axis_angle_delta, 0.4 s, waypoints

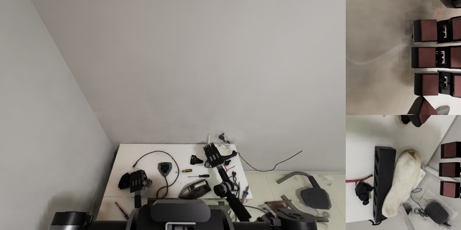R 621 -274 147, 41 72 -57, 89 -45 7, 66, tips -27 91 162, -18 158 184, -23 181 160, -21 200 131. L 469 262 31, 67 -73 -12, -61 -63 48, 7, tips -15 -101 153, -29 -103 125, -38 -123 103, -37 -141 77. Camera -51 12 1410, 68 2 -73, 1 -100 -2

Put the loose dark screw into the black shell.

right position: 0.0 0.0 0.0; gripper: 6.5; thumb: 0.0 0.0 0.0; index: 0.0 0.0 0.0; middle: 0.1 0.1 0.1; ring: 0.1 0.1 0.1
left position: 0.0 0.0 -0.2; rotation: 0.57 0.75 -0.32 0.1; gripper: 0.6; thumb: 0.0 0.0 0.0; index: 0.0 0.0 0.0; middle: -0.1 0.0 0.0; ring: 0.0 0.0 0.0
